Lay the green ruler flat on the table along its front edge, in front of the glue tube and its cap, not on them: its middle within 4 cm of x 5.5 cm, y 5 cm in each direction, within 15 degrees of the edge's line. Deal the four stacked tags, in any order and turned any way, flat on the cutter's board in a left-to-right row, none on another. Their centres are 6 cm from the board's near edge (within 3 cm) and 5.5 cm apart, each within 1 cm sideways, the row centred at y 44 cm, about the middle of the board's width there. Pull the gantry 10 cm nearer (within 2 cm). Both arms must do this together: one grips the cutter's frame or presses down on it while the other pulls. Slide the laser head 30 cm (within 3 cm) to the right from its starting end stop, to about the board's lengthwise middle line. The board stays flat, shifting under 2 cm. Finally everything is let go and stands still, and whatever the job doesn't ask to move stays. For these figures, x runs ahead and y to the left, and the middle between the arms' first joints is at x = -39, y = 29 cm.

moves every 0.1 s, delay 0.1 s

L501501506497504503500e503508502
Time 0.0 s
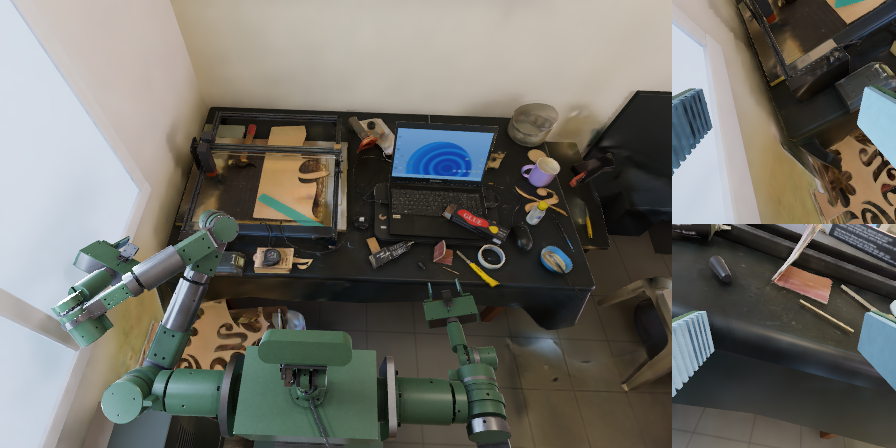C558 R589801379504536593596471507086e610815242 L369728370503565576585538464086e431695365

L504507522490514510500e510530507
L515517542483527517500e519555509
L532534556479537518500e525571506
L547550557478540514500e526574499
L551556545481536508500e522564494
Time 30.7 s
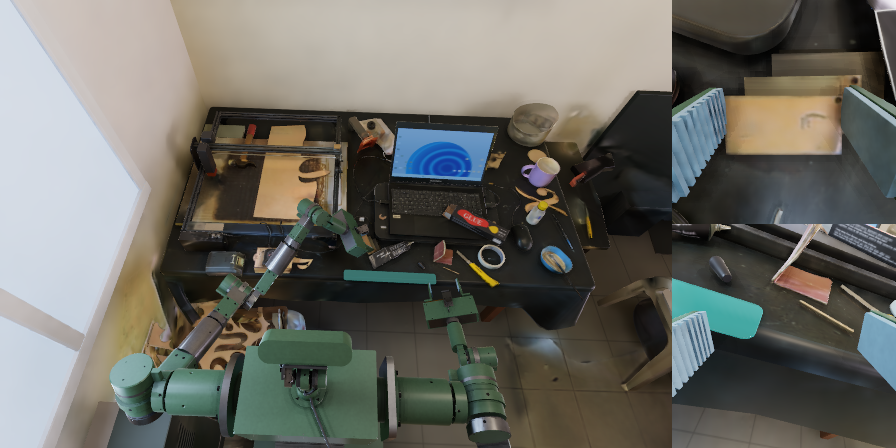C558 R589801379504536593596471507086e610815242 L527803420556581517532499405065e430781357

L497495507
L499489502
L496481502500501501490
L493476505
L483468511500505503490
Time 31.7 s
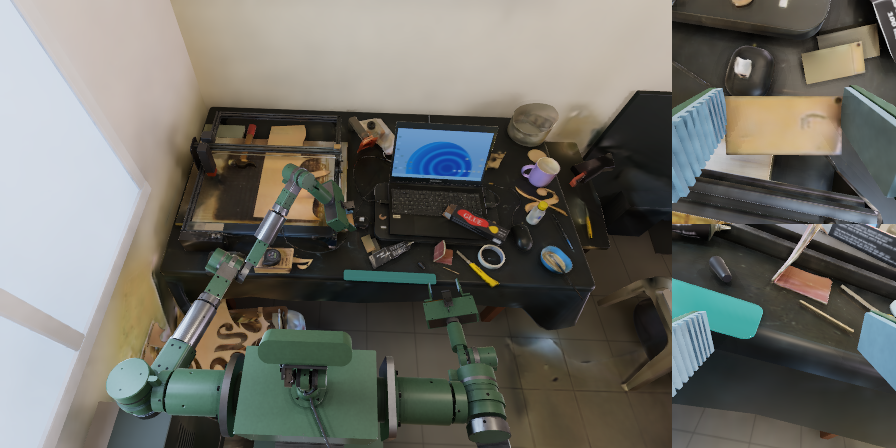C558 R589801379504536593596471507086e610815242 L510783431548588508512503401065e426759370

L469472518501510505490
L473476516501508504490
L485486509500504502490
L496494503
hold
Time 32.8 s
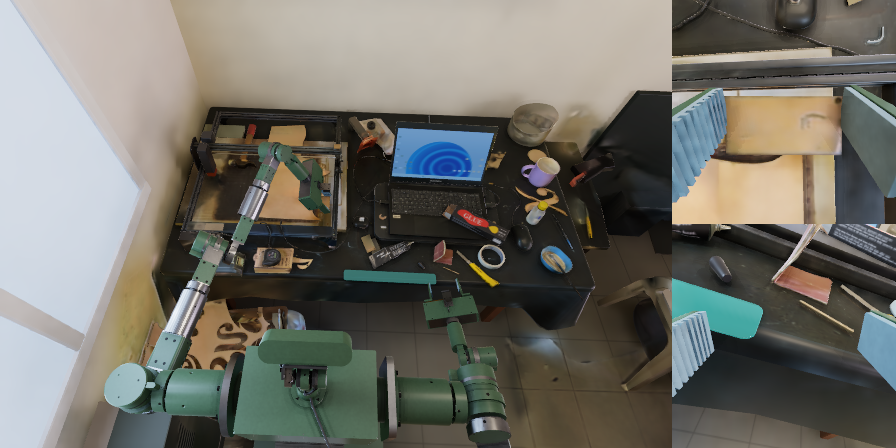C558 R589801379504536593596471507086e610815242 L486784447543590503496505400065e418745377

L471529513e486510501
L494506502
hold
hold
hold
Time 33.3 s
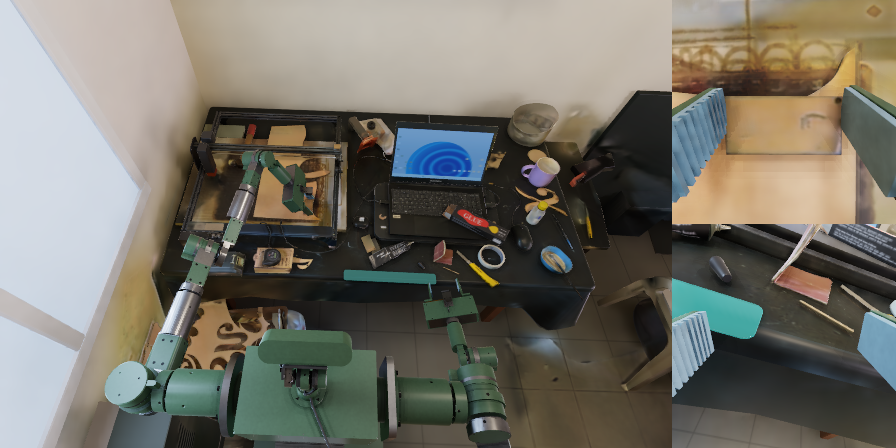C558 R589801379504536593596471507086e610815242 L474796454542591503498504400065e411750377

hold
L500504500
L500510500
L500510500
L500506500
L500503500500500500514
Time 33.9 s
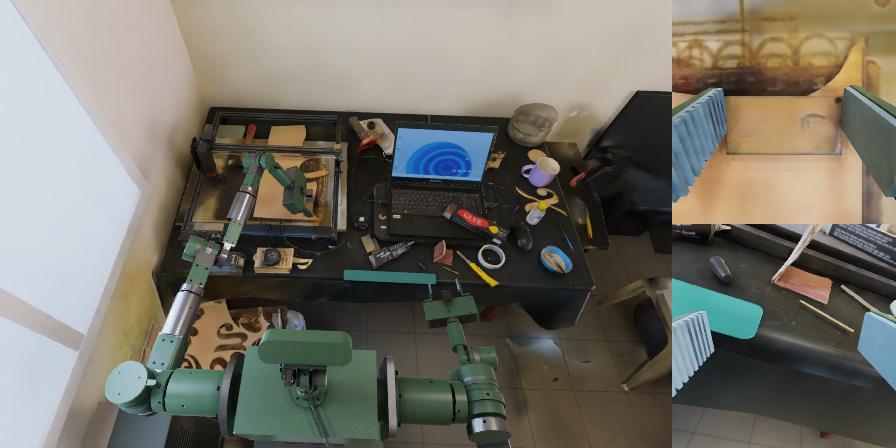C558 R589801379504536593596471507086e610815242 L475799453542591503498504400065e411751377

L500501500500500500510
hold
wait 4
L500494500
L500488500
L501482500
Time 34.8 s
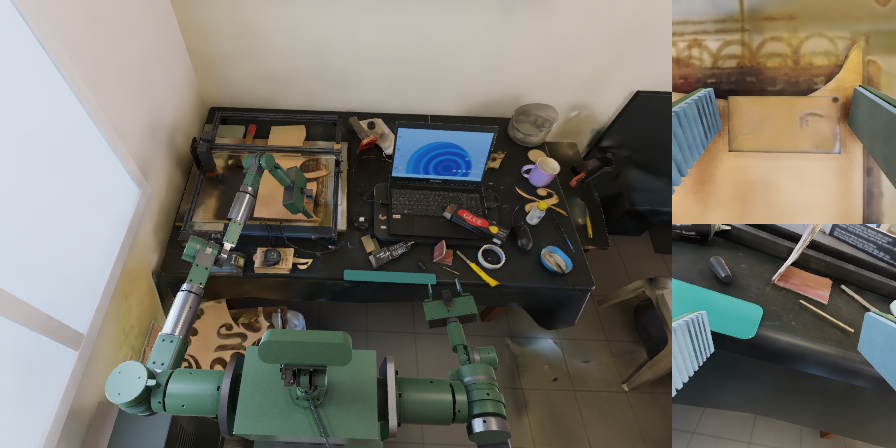C558 R589801379504536593596471507086e610815242 L475799453542591502498504400075e411751377

L503477499500499500500
L510468494500493499504
L517462490500489498500
L522464487500489497500
L525468486499489497500
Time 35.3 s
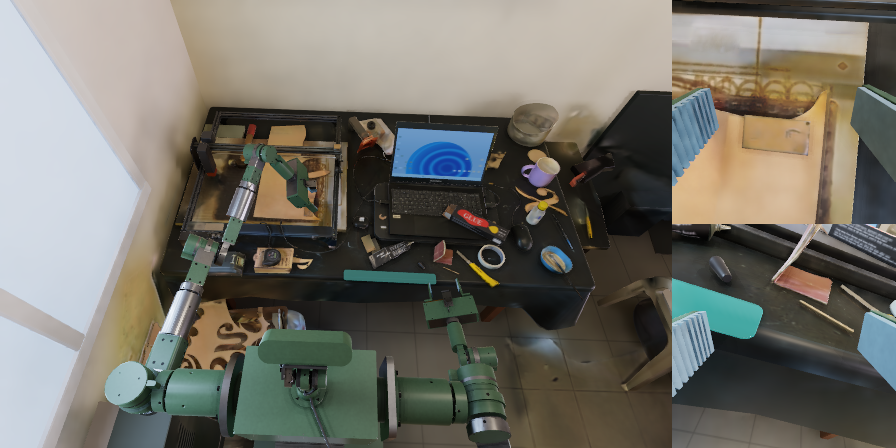C558 R589801379504536593596471507086e610815242 L480783450544590507510503401078e412749377

L528470483499489497500
L530471482499488498500
L527476484499490498500
L524481486500492498500
L513489493500496499500
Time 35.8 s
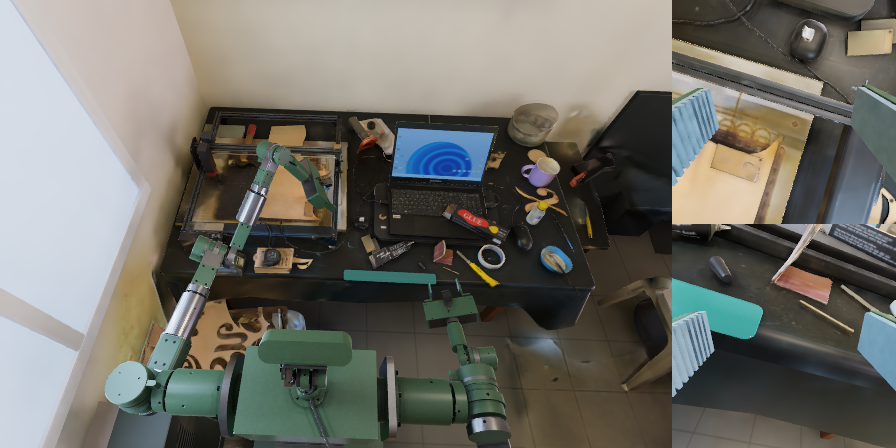C558 R589801379504536593596471507086e610815242 L494769441545588514530500405078e418750376

L503497498
hold
hold
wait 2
L520520491e510513494
L564561467500499501500e533539479
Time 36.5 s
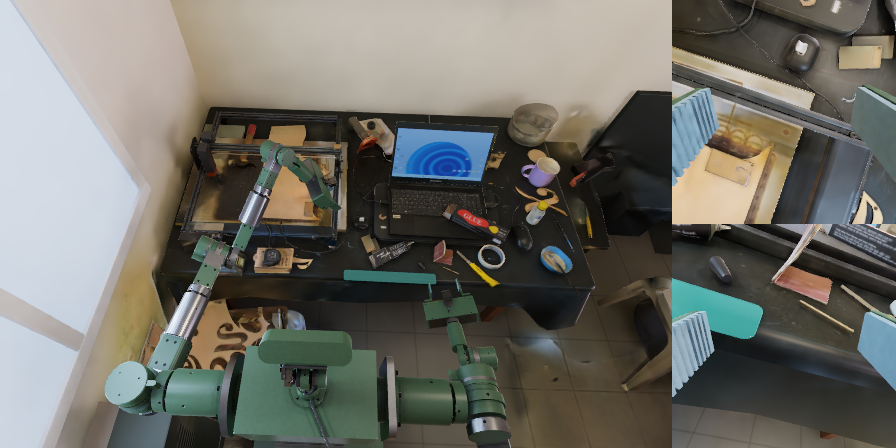C558 R589801379504536593596471507086e610815242 L497768440546588516532500405078e421751374

L598586441e550555464
L584567442499502499500e543543466
L538528470e519519483
L507506494
hold
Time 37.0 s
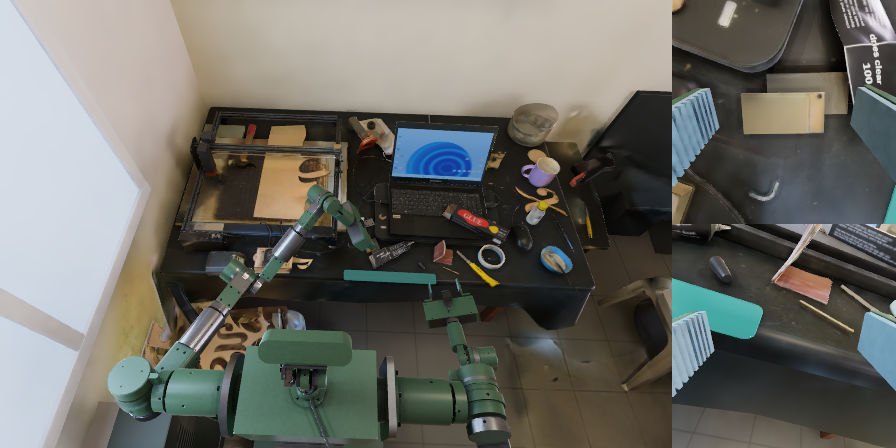C558 R589801379504536593596471507086e610815242 L528795419546588514531499405078e435768362

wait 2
L499504499501500497500
L497509499502499495500
L497515499501499497500
L499515500
L500514500
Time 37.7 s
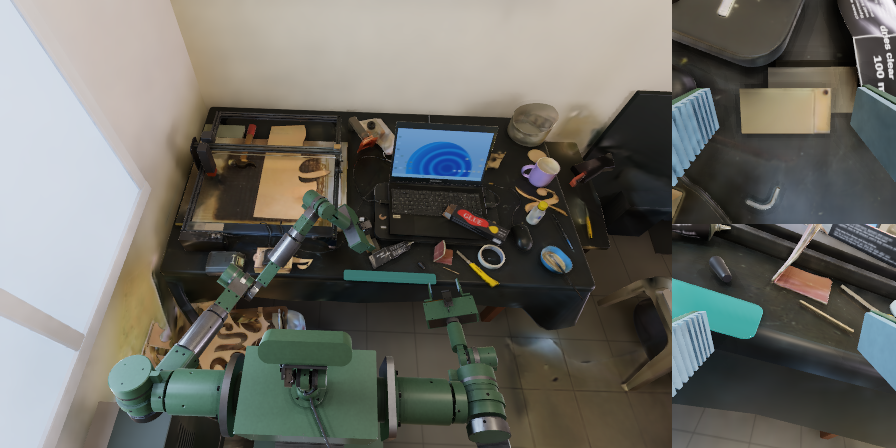C558 R589801379504536593596471507086e610815242 L527798419550585516533499405078e432774361

L500514500
L500515500
L500510500e504508493
L500506500e504506494
L500505499
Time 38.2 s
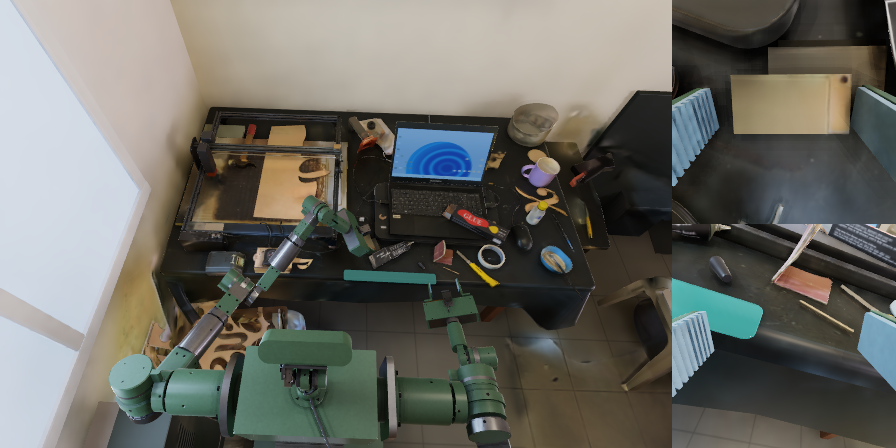C558 R589801379504536593596471507086e610815242 L527804420550585517533500406078e432777359

L500504499
L500503500
L500502500500500500476
L500502500500500500476
L500501500500500500489
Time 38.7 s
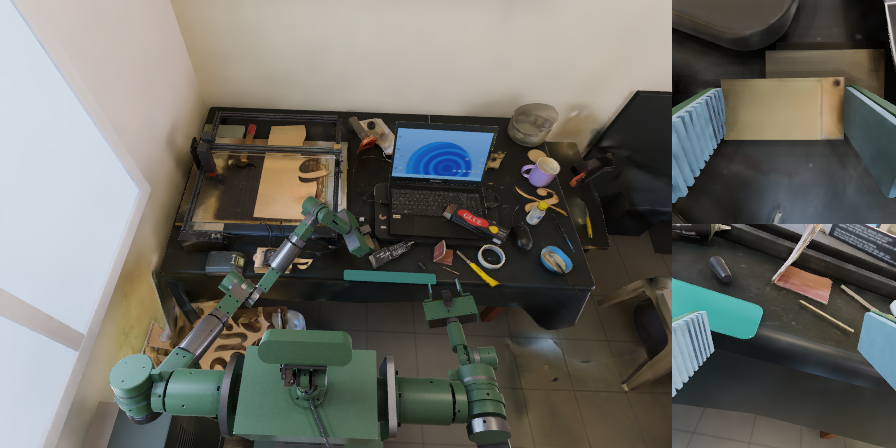C558 R589801379504536593596471507086e610815242 L527804420551584517533500406065e433778358

L500501500500500500490
L500501499500500500490
hold
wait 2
L499496500
L499491500
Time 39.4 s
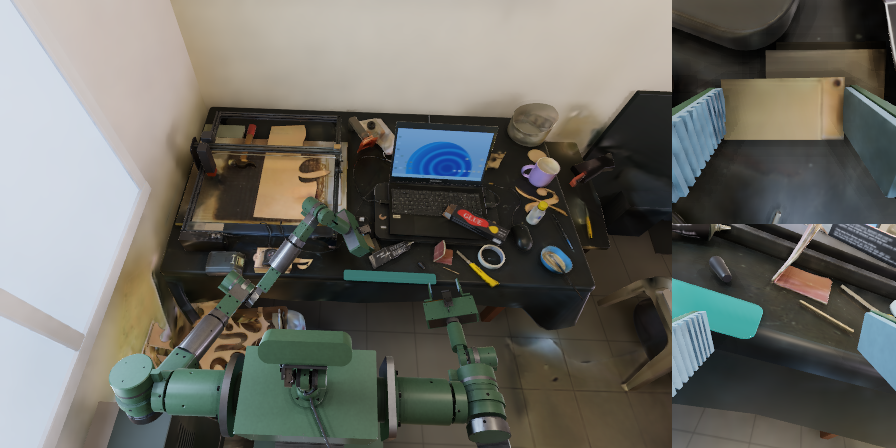C558 R589801379504536593596471507086e610815242 L527805420551584517533500406065e432778358

L499482500500501500490
L499475501
L494465504500506502490
L488457506501511504490
L482454509501512505490
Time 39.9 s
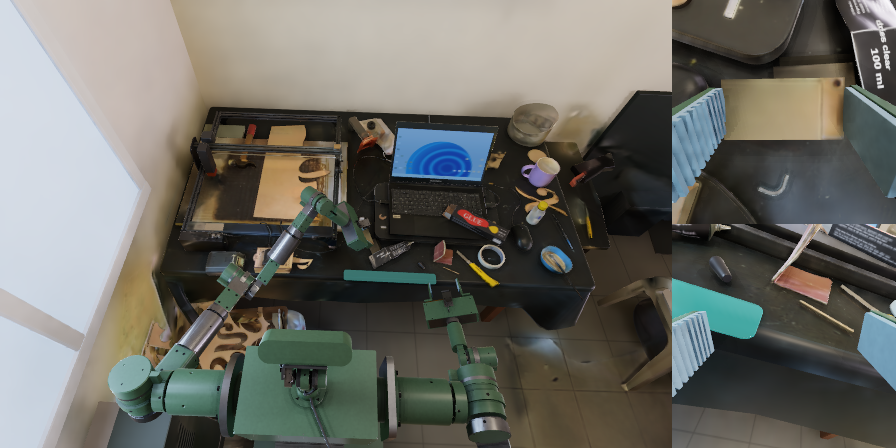C558 R589801379504536593596471507086e610815242 L525793420549586514526501403065e433770362

L477458511501512505490
L472461514501512504490
L469464515501512504490
L471471514501510504490
L474477512501508503490
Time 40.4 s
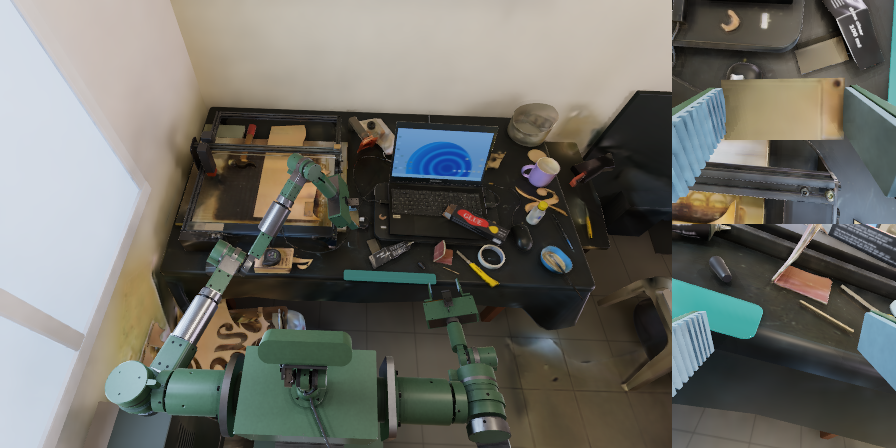C558 R589801379504536593596471507086e610815242 L512773427544590505503504400065e430751371

L486488507500504502490
L496496502
hold
hold
hold
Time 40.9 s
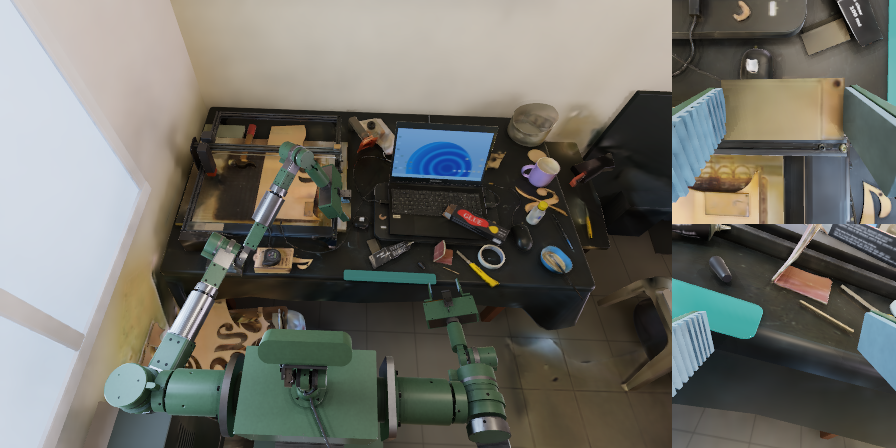C558 R589801379504536593596471507086e610815242 L506769430542591503498504400065e426745374

L488508510e492504502
L454526531e471512507
L415548550e449522510
L391562553e437527508
L394560542e440525503
L426541524e459517500
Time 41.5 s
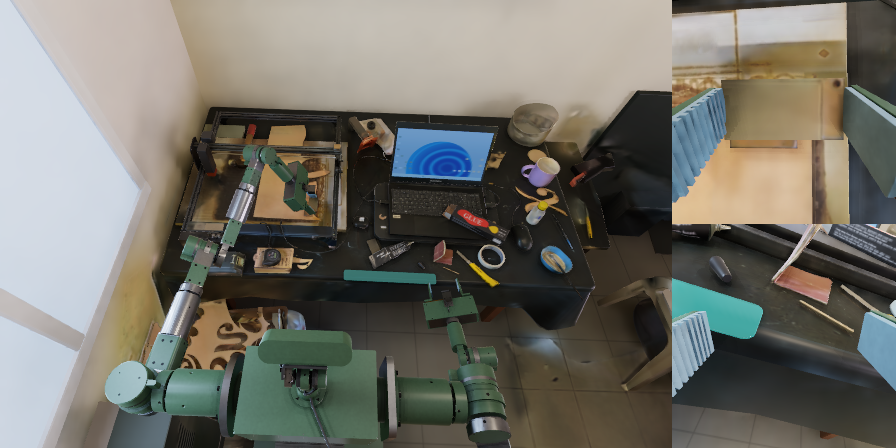C558 R589801379504536593596471507086e610815242 L472789450542591503497504400065e409751377

L468517509e482508499
L494503501
hold
hold
hold
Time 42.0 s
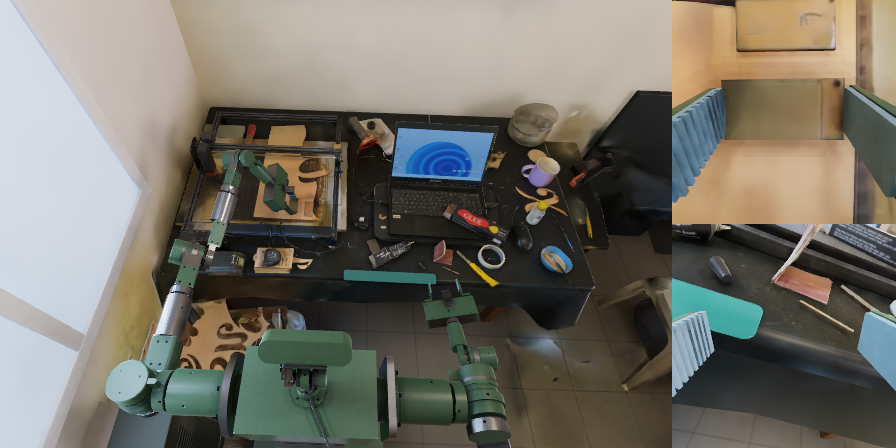C558 R589801379504536593596471507086e610815242 L458796454542591503498504400065e400755378

hold
L501505500
L500510500
L500509500
L500506500
L500503500500500500514
L500501500500500500510
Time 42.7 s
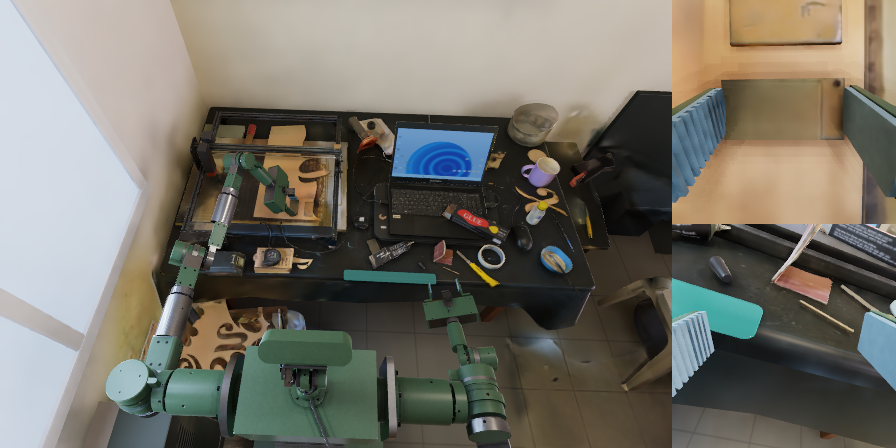C558 R589801379504536593596471507086e610815242 L459799454542591503498504400068e400757377

hold
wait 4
L500494500
L500489500
L502481500500499500500
L503474499500497500500
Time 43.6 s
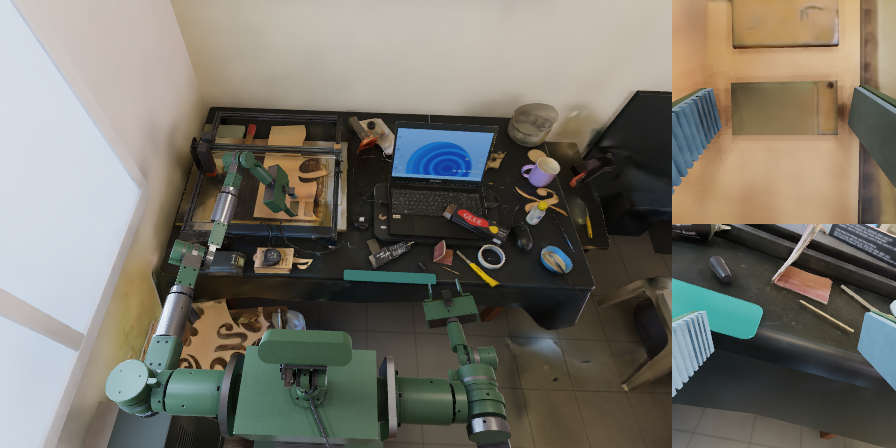C558 R589801379504536593596471507086e610815242 L458797454542591503498504400075e400755378

L512465495499491500486
L520458492499486499486
L528459489499485499481
L532464487498485500485
L531471487499488500484
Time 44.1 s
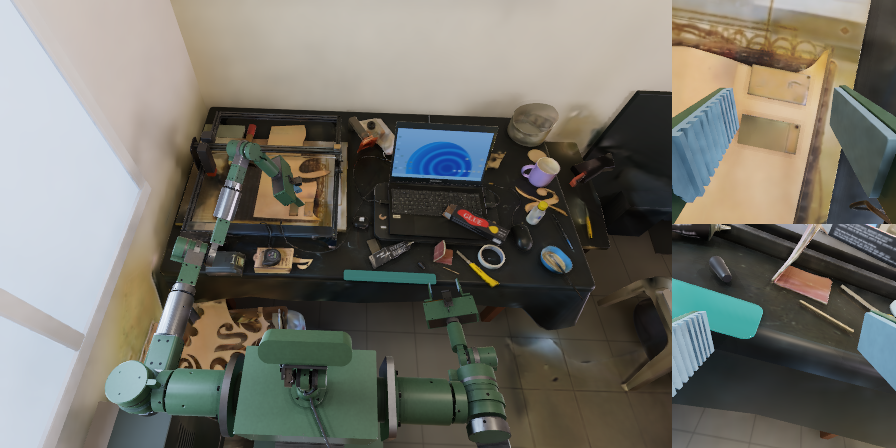C558 R589801379504536593596471507086e610815242 L468778450541591509521501402052e403752378

L528476488499489500488
L516488493499494500495
L504497498
hold
hold
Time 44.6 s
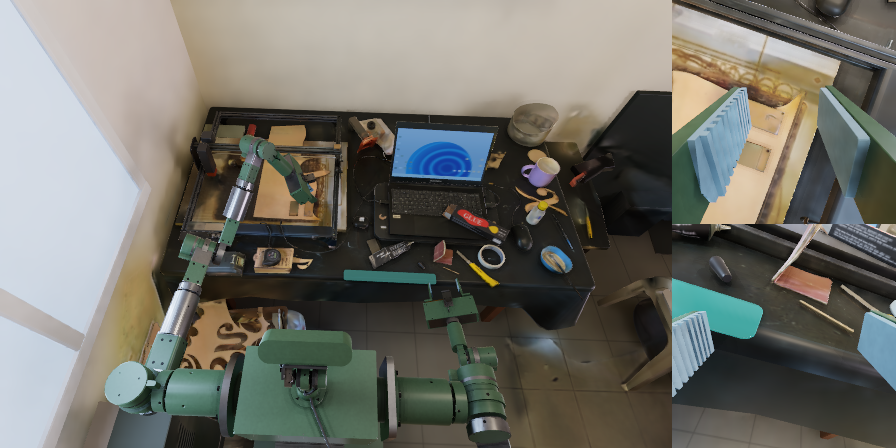C558 R589801379504536593596471507086e610815242 L477770446540591513532500405039e411749378

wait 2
L521507495e510502498
L572526480e536504492
L622545458499501501500e563507483
L641554439e576506474
L626548434501501500500e568506471
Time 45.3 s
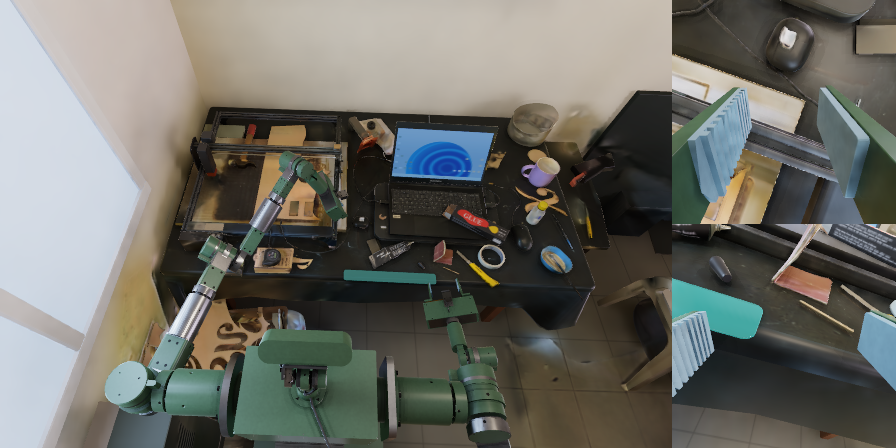C558 R589801379504536593596471507086e610815242 L511783433539591513533499406039e425751373

L581531451e543505478
L533512477e517502490
L506503496
hold
hold
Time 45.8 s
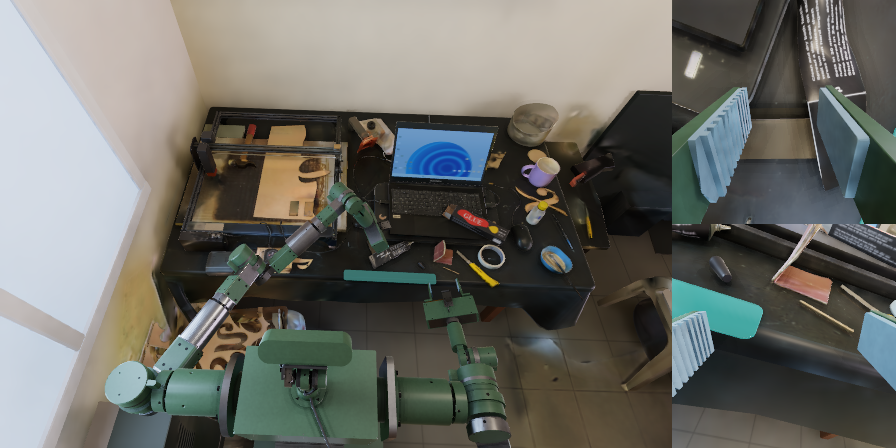C558 R589801379504536593596471507086e610815242 L539794416539591513532500405039e443752365

hold
L503503502500500499467
L506507504500500499467
L504511503500500500483
L502513500
L500514500
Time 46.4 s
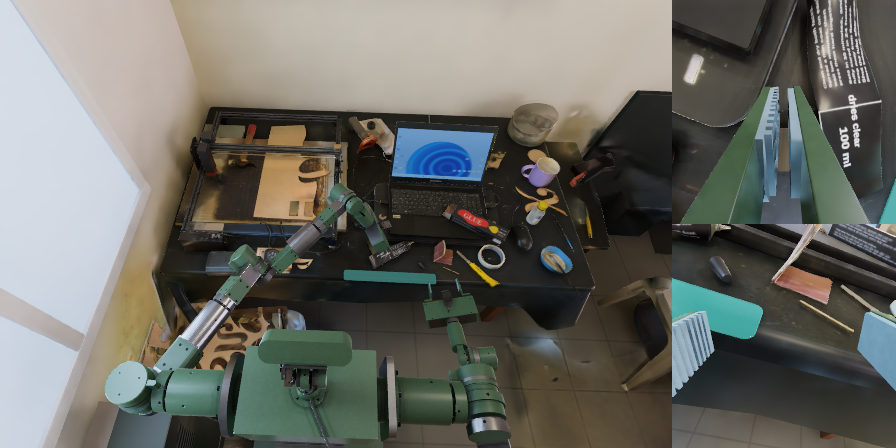C558 R589801379504536593596471507086e610815242 L540797418540591514532500405005e443752364

L500513499
L500512500
L500512500
L500509500
L500507500
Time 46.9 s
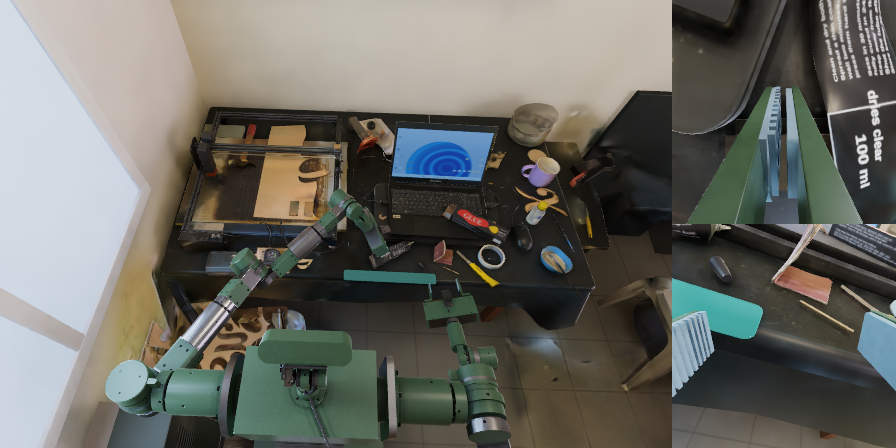C558 R589801379504536593596471507086e610815242 L541803417540591513532500405004e443756363

L500505500
L500503499
L495502499e498509498
L490501500e494512499
L488502502
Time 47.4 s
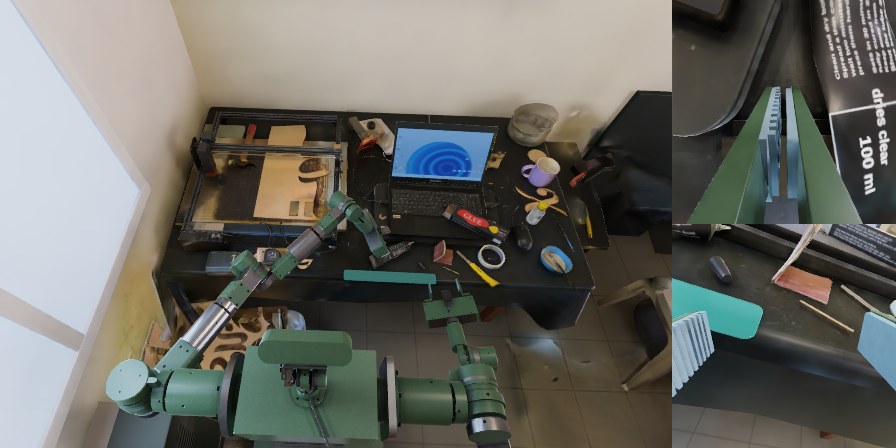C558 R589801379504536593596471507086e610815242 L540804417541590514532500405004e443758362

L487502506
L487501508
L487501508
L487502508
L487502508
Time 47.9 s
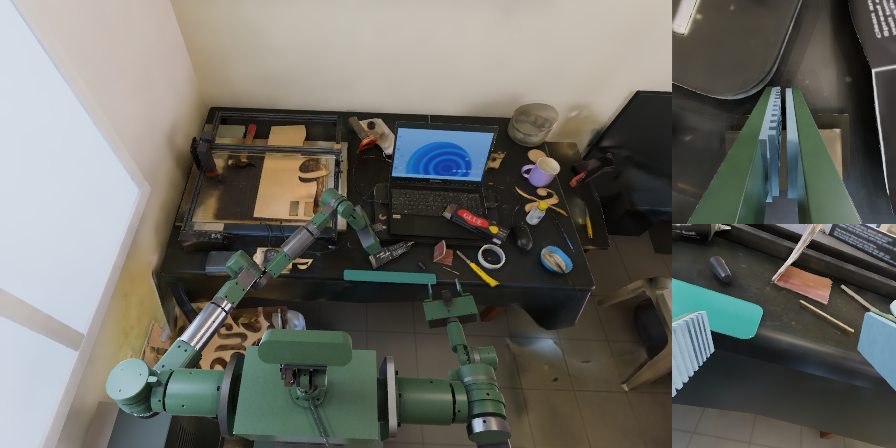C558 R589801379504536593596471507086e610815242 L534804421541590514532500405004e439760364

L492495504
L497489501
L488479495503500502540
L477471490507500502540
L484480494504500501540e490511500
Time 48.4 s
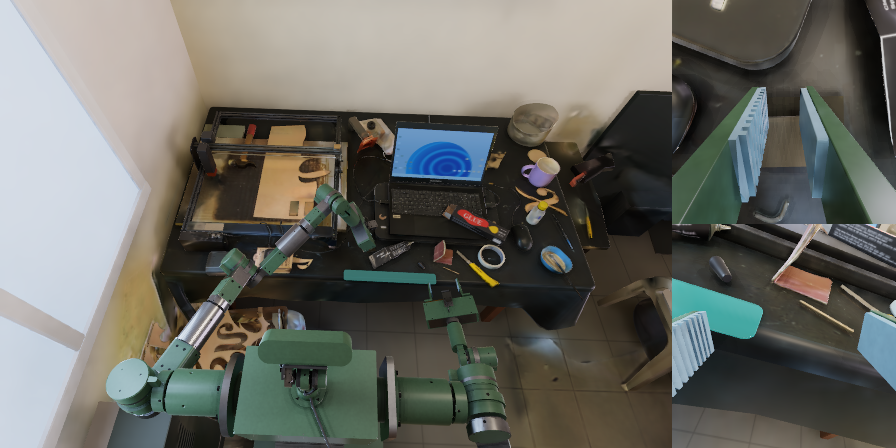C558 R589801379504536593596471507086e610815242 L528798421539591516532503405029e435760366

L495492499501500501540e504504496
L501497499500500500526
L500499500500500500507
hold
hold
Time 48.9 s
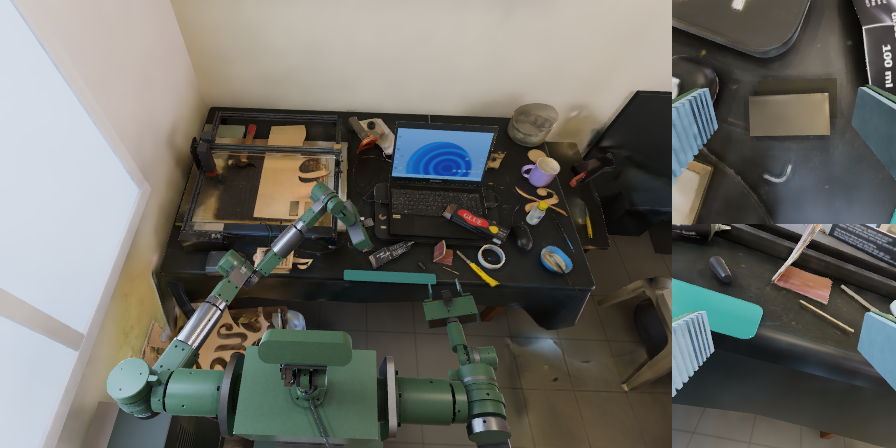C558 R589801379504536593596471507086e610815242 L525795420538591519532506406080e432763366

L497504499500499496500
L493509498499498492500
L493509499499498494500
L497509500e501516492
L500512500e506513490
L501516498
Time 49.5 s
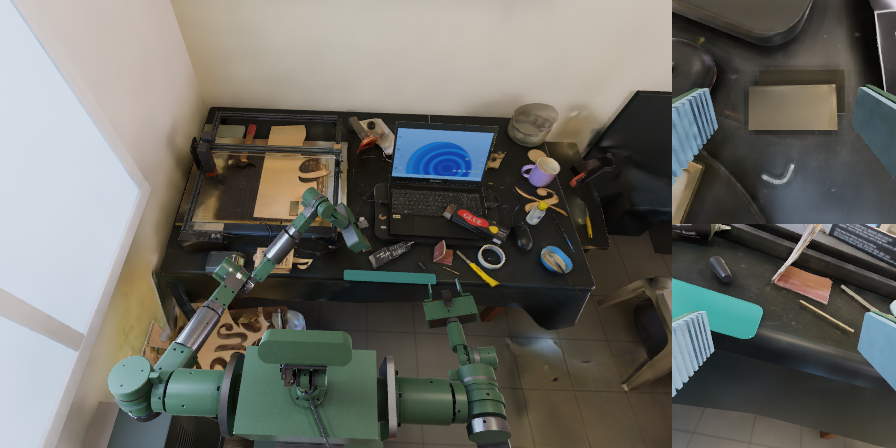C558 R589801379504536593596471507086e610815242 L523798420544588519535503406080e429771364

L500515499
L500514500
L500511499
L500507500e506507493
L500505500e508506492
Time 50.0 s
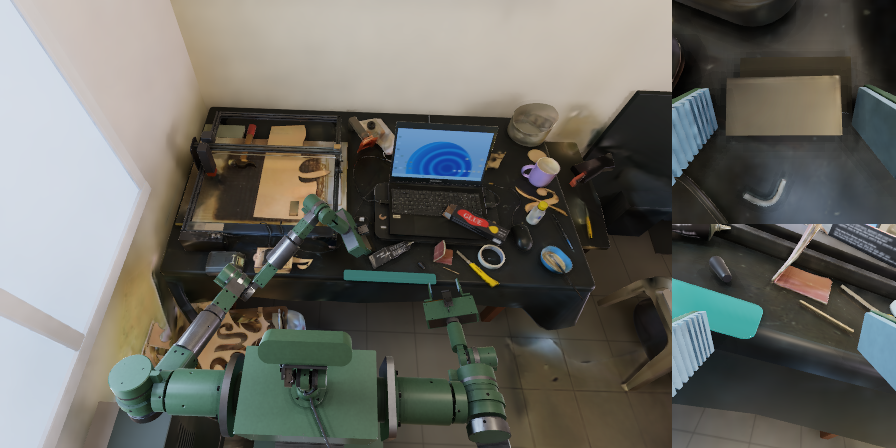C558 R589801379504536593596471507086e610815242 L523804420545587519534503406080e429775362

L500505499
L500502500500500500474
L500502500500500500474
L501502500500500500488
L499501500500500500491
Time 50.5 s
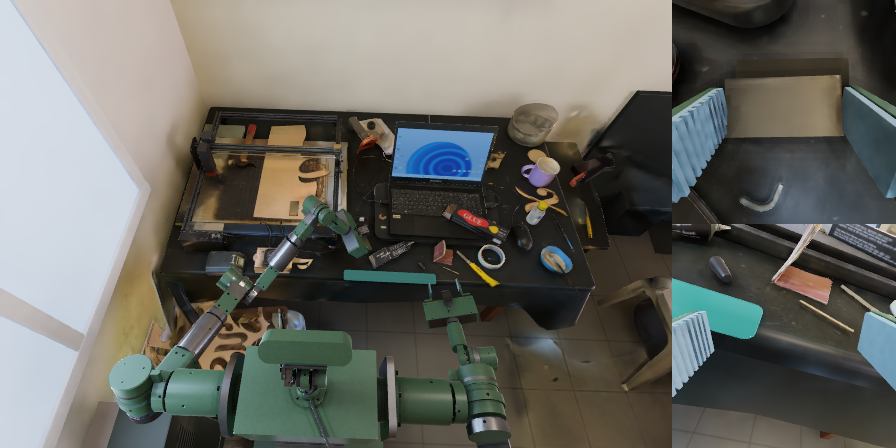C558 R589801379504536593596471507086e610815242 L524804419546587519534502406064e431777360

L499501500500500501491
L500502500500500501491
L500501501
hold
L499495500
L499490500
L499483501
L499476501
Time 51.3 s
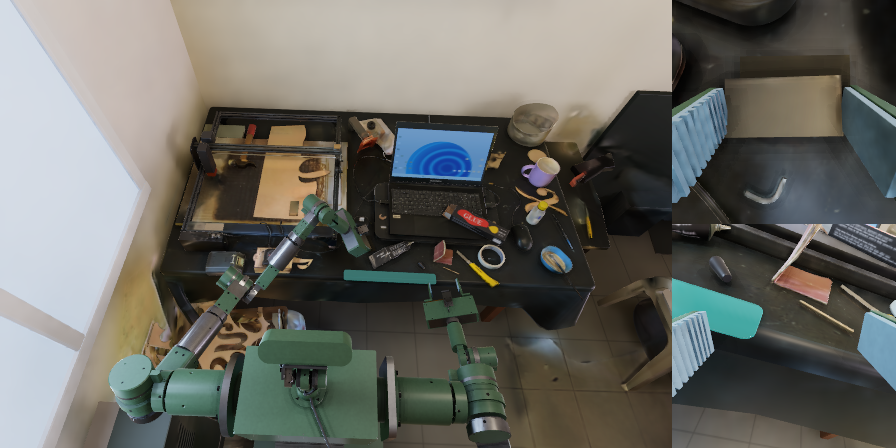C558 R589801379504536593596471507086e610815242 L523803419544588519534503406064e431775361

L496464502500504500490e505482507
L493455503500507500490e504476510
L489452506501508499490
L484455507501509500490
L479457509500508500490
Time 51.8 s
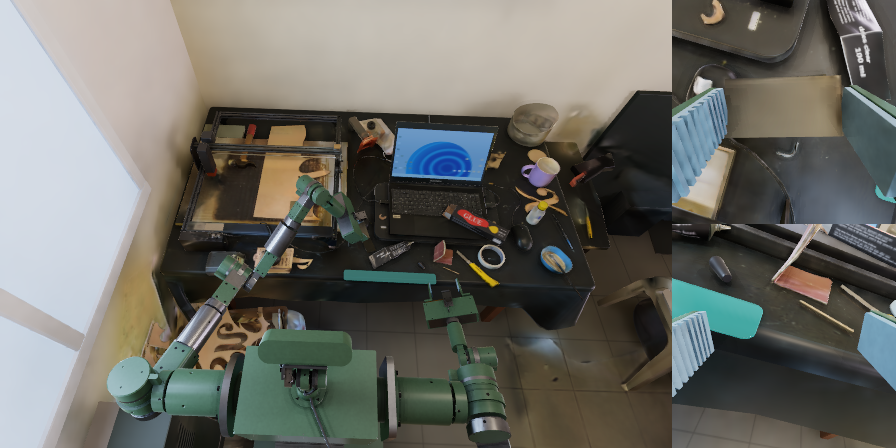C558 R589801379504536593596471507086e610815242 L519783421546588514524503403064e432764366

L477458510500508500490
L473461512501508500490
L470463512501508500490
L467466513500509500490
L467467514500509500490
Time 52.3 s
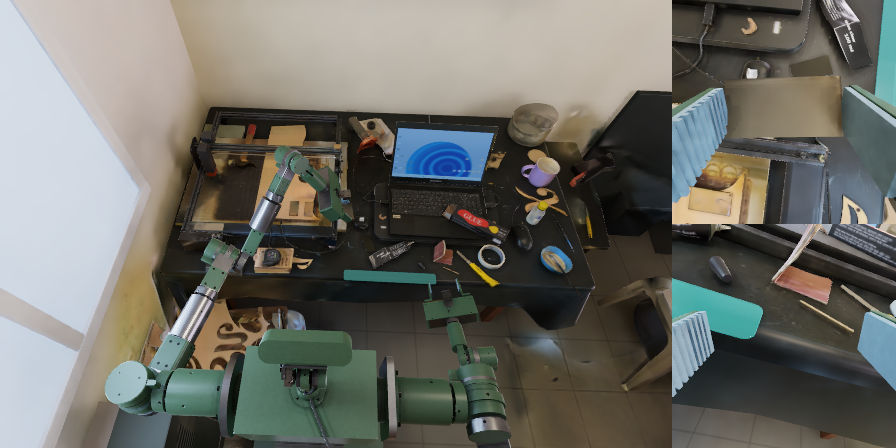C558 R589801379504536593596471507086e610815242 L506763427547588507508504400064e425749373

L470472513501507500490
L473477511501506500490e481476508
L485488506e488486505
L495496503
hold
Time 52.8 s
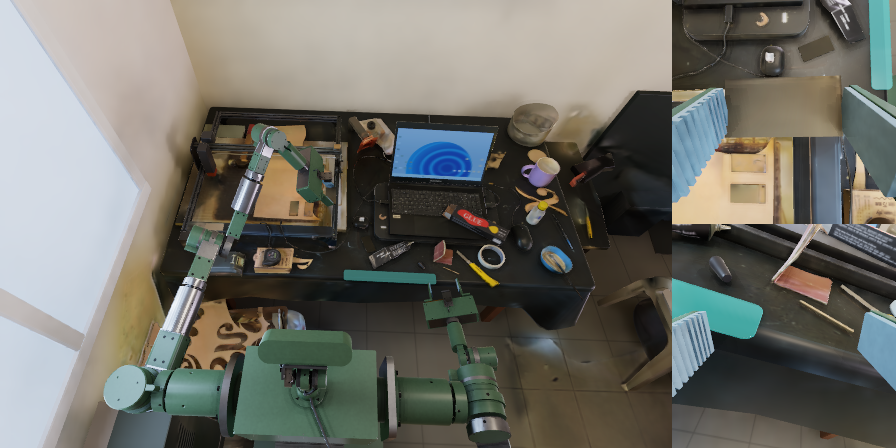C558 R589801379504536593596471507086e610815242 L493751433548588503498505400064e417738378

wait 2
L491509507e494505501
L465531524499500499490e477517503
L434559539e457531503
L410581544e444542500
L401588536e441544495
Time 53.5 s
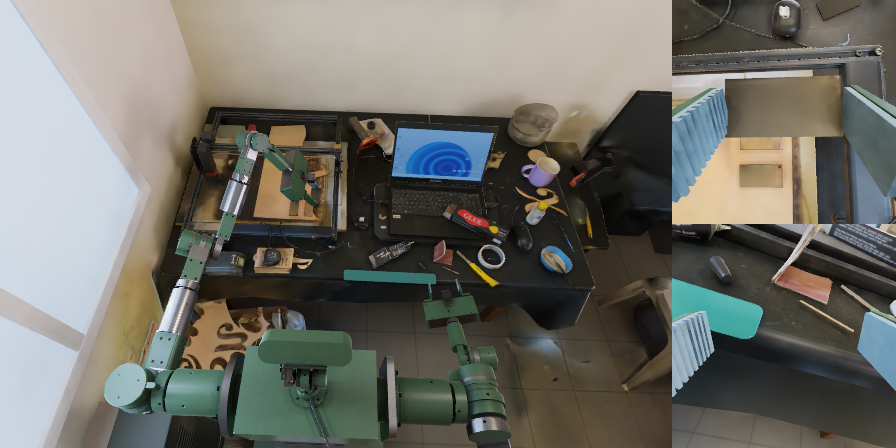C558 R589801379504536593596471507086e610815242 L475768445549587502496505400064e407746379

L411579523e449539491
L441553511500498501490e467525492
L476521503e486511496
L496504501
hold
